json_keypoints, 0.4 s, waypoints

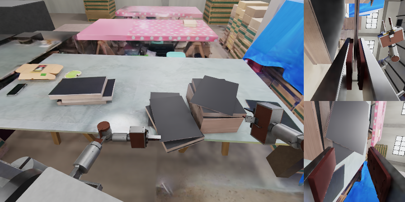R 678 -231 277, 84 33 -43, 40 16 90, 34. L 521 160 82, 34 -94 0, 1 1 100, 4. Base. Head 21 41. Camera 56 23 776, 71 27 -65, 36 -93 0
{"right": {"points": [576.9, -271.0, 327.8, 667.2, -235.3, 252.3, 688.5, -227.0, 300.8]}, "left": {"points": [480.2, 272.4, 81.3, 521.3, 159.7, 93.5, 521.2, 159.6, 69.9]}, "base": [0.0, 0.0, 0.000], "head": [0.370, 0.719]}

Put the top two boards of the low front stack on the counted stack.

{"right": {"points": [576.9, -270.9, 327.9, 667.4, -235.2, 253.0, 688.2, -227.1, 300.1]}, "left": {"points": [476.9, 405.0, 122.4, 542.9, 304.8, 132.1, 542.8, 304.7, 112.1]}, "base": [0.0, -0.1, -0.001], "head": [0.367, 0.719]}
